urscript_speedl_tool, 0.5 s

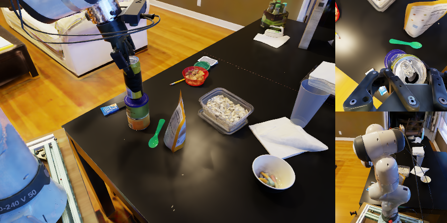R -117 376 629, 31 95 -4, -9 -2 -100, 57. Camera 623, -1 67 75, 100 1 0

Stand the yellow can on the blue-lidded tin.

speedl(in_tool([-0.002, 0.000, 0.012, 0.00, 0.00, 0.00]), a=5)
rq_move(90)
